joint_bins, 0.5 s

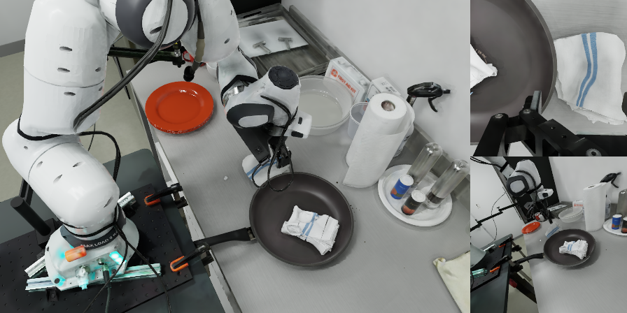R joints 20 26 -11 -136 28 163 -19, 502 59 167, 4 8 -100, -3 100 8, 81. Camera 105 -470 1064, 27 52 -81, 89 -46 0

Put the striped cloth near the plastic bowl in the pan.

144 135 124 140 110 119 132 245
